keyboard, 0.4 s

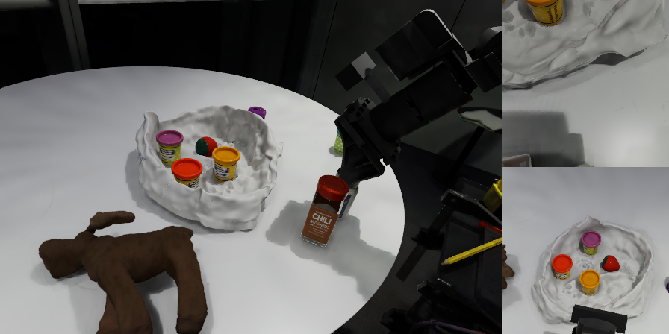R 197 265 384, -50 82 29, 50 0 87, 36. Camera 348, 7 57 82, 99 -13 0

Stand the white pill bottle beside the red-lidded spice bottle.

> a1 r1 w1 z27
